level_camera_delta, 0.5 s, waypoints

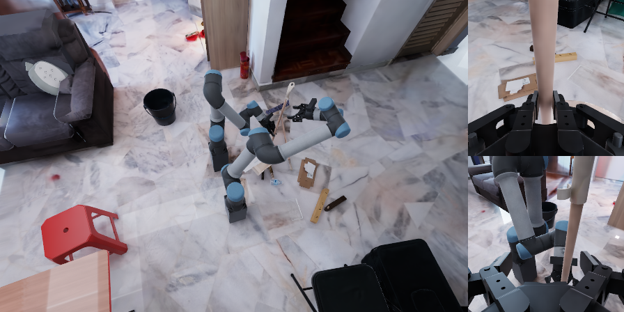R 359 1105 964, -77 43 46, 51 0 86, 85. L 310 1453 1050, 62 61 -48, -62 1 -79, 17. Camera 1945, 0 86 50, 100 0 0

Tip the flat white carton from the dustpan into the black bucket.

R500500500500500500499 L435501702498416519483
